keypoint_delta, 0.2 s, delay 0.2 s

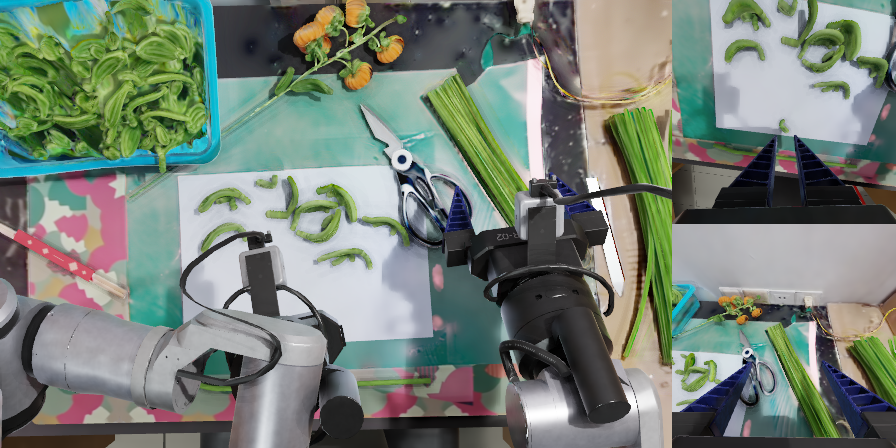R 185 921 90, -13 59 80, 99 1 14, 103. L -56 967 -70, -3 99 17, 98 -1 21, 27. Camera 1020, 0 100 5, 100 0 0

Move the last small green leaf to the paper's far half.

L496513503504500503496500501
